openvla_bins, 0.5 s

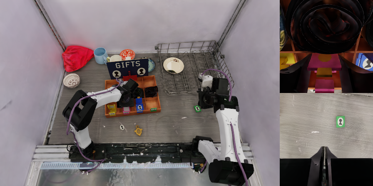R 321 53 864, -8 -8 99, 98 -17 6, 0. L -89 81 1047, -3 17 99, 99 -10 4, 47. Camera 978, -2 -50 -87

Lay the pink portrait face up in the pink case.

128 128 128 128 128 128 0 127 119 114 128 128 128 186
